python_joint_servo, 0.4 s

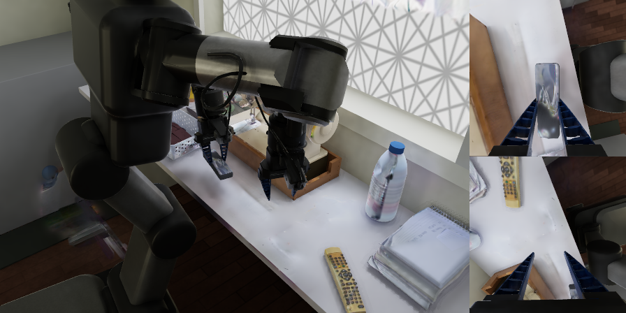R joints -76 -83 96 -129 109 -60 -94, 251 -254 143, 0 -1 -100, -96 26 -1, 61. L joints -38 42 -64 -120 -131 -72 -72, 215 36 74, -2 -32 -95, -100 7 0, 34. Camera -269 -942 863, 40 71 -58, 87 -49 0
right.servo_j([-1.321, -1.445, 1.677, -2.247, 1.910, -1.049, -1.643])
right.gripper.move(0.061)
left.servo_j([-0.670, 0.736, -1.114, -2.092, -2.279, -1.264, -1.261])
left.gripper.move(0.034)

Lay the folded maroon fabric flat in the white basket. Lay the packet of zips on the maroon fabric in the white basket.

right.gripper.move(0.062)
left.servo_j([-0.512, 1.159, -0.952, -2.349, -2.145, -1.134, -1.245])
left.gripper.move(0.000)
